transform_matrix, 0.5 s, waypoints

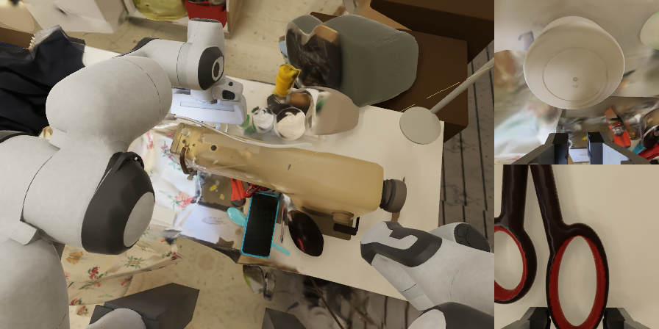R 338 -408 16, -17 1 -98, -9 -100 1, 39. L 567 156 75, -57 -10 -81, 10 -99 5, 15. Camera 256 -27 864, 29 7 -95, 24 -97 0
right matrix: 0.980 -0.092 -0.174 0.338 -0.092 -0.996 0.009 -0.408 -0.174 0.007 -0.985 0.016; gripper: 0.039
left matrix: 0.813 0.104 -0.573 0.567 0.054 -0.993 -0.104 0.156 -0.580 0.053 -0.813 0.075; gripper: 0.015

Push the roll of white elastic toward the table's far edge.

right matrix: 0.981 -0.091 -0.173 0.338 -0.091 -0.996 0.011 -0.407 -0.173 0.005 -0.985 0.016; gripper: 0.054
left matrix: 0.814 0.105 -0.572 0.567 0.054 -0.993 -0.106 0.156 -0.579 0.055 -0.814 0.075; gripper: 0.016
